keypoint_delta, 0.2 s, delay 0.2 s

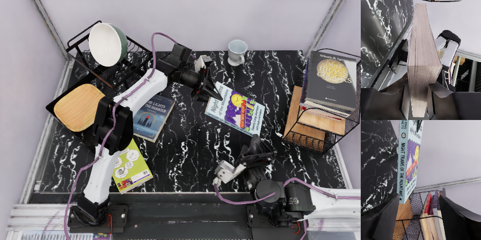R 199 738 344, -28 4 96, 30 -95 12, 60. L 118 754 522, 92 34 -21, 35 -94 -1, 19. Camera 975, -1 86 50, 100 1 0

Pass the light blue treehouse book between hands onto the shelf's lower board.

R500498508494482502491489494 L511483496492501479507467475
